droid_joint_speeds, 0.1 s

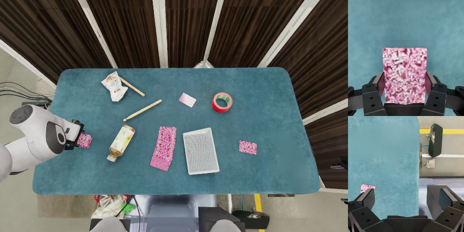R joints -17 -38 -28 -147 -19 111 12, 236 -527 304, -2 -1 -100, -100 -1 2, 85. L joints 16 10 8 -147 -4 157 84, 406 438 56, 0 0 -100, -98 19 0, 52. Camera 239 -22 846, 35 1 -94, 2 -100 0

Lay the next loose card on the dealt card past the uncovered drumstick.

[0.00, 0.00, 0.00, 0.00, 0.00, 0.00, 0.00, 0.00, 0.04, 0.08, -0.01, 0.01, -0.05, 0.09, 0.09, 0.65]
